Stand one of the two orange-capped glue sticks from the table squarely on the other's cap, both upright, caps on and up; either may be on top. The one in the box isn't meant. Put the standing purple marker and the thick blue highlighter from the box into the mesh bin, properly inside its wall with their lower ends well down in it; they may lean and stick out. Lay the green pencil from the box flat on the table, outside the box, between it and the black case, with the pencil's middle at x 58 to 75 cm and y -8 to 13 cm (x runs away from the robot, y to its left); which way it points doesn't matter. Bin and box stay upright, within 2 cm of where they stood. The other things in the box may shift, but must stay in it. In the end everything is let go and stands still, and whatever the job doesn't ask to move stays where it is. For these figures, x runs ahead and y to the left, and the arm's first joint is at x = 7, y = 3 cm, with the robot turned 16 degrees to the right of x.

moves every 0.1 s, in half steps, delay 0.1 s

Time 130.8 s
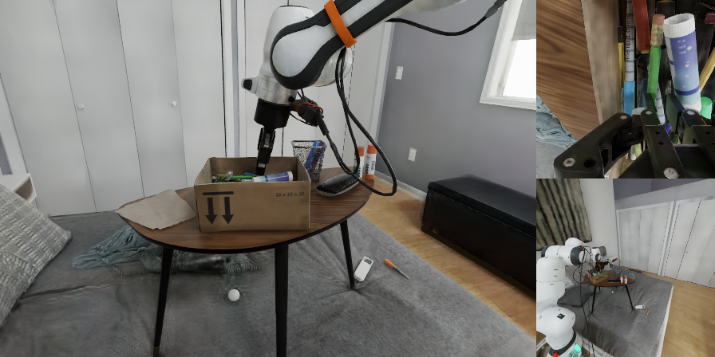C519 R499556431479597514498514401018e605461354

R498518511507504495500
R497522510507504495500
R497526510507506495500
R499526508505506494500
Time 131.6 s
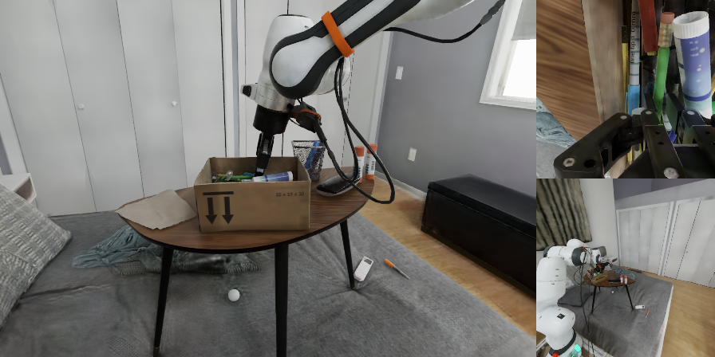C519 R498559433478596515498515401018e604462355

R501510502504504495500
R500508500504504495500
R500508500
R500506500
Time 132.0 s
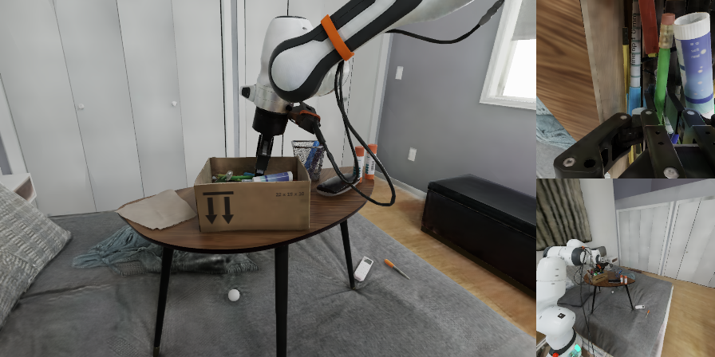C519 R498560433480596517497517402018e603463355

R500506500
R500506500
R500506500
R500506500
R500506500
R500506500
R500506500
R500506500
R500506500
R500508500
R500508500499500498483
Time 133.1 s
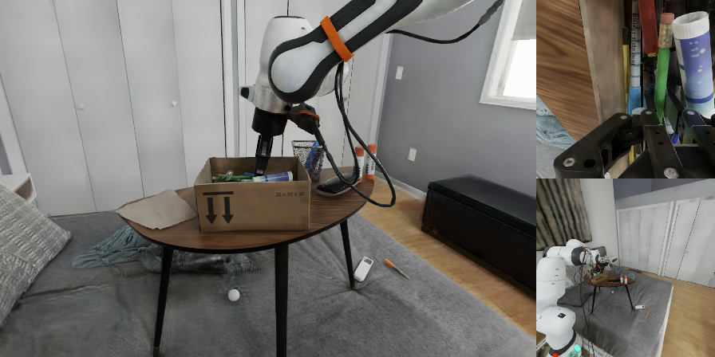C519 R498560433481596518496518402018e603463354

R500508500499500498483
R500508500497500500486
R503512500497500500494
R500512497497500500495
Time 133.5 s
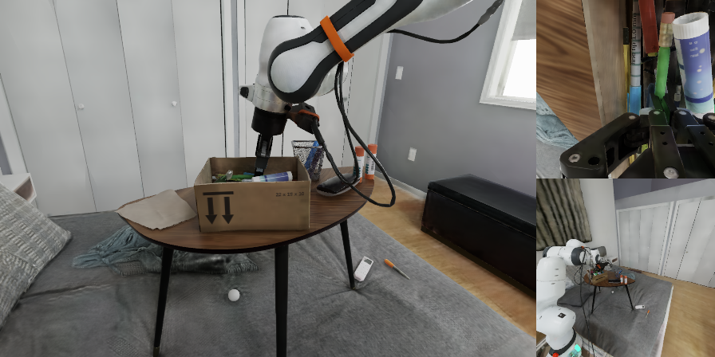C519 R498559433481596519496518402006e603463354

R500510497497500500495
R500510497
R500510497
R500510497
R500510497
R503496498496500483495
R505484497495500469495
R508470497496500456495
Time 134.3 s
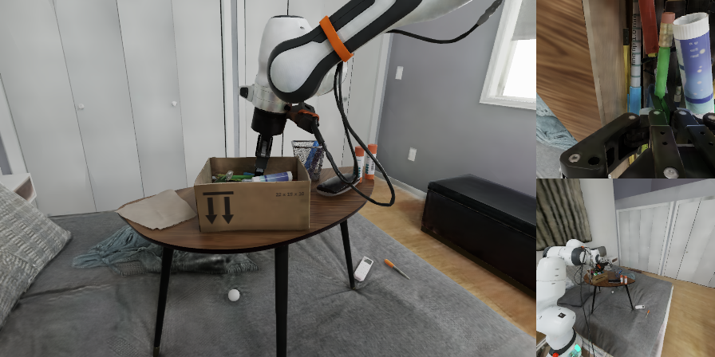C519 R498560433484597518497518402006e602463355

R507458500497502451495
R518442502498500462495
R531432505498500477495
R540410508497486492495
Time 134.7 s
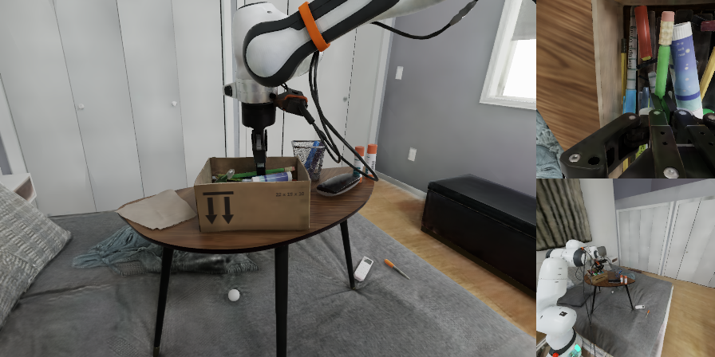C519 R500556431503599516500516401006e597467355

R546384514494470502495
R565380508489458505495
R580384495484452509495
R595412482484452512495
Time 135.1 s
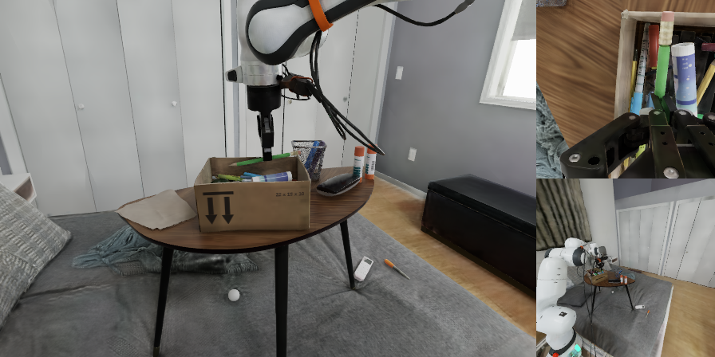C519 R505546434504599514513514402006e600465355

R608442473484452512495
R598464465487460509495
R597476464488460511495
R597480464489460512495
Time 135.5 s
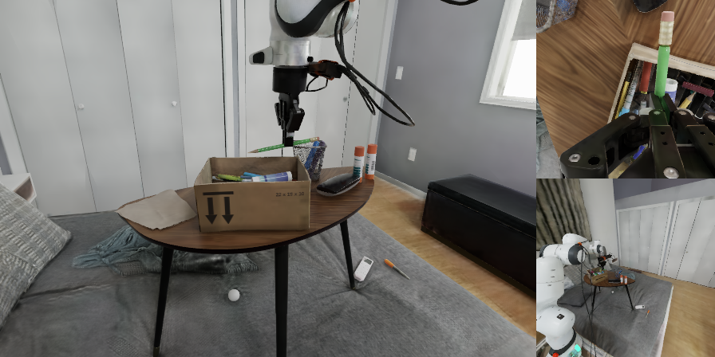C519 R517540434499600506532506405006e609459352

R585480467492464513495
R591480470493462515495
R594484470492460516495
R578482472493466515495
